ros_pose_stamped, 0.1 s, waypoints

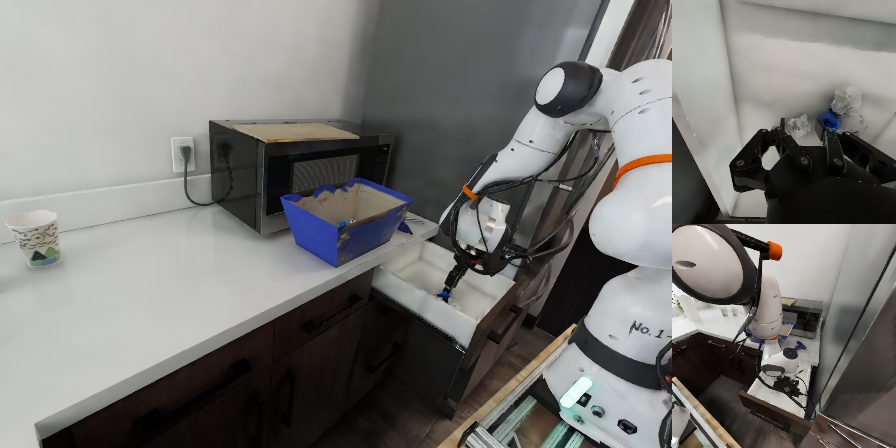R 439 -262 -127, 14 3 -99, -23 97 0, 56. Camera -27 661 496, 70 -57 -43, -58 -80 13
pose: {position: {x: 0.4390, y: -0.2620, z: -0.1271}, orientation: {x: -0.117, y: 0.991, z: 0.006, w: 0.069}}
gripper: {position: 0.0560}

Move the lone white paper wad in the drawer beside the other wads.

pose: {position: {x: 0.4373, y: -0.2620, z: -0.1242}, orientation: {x: -0.120, y: 0.990, z: 0.003, w: 0.068}}
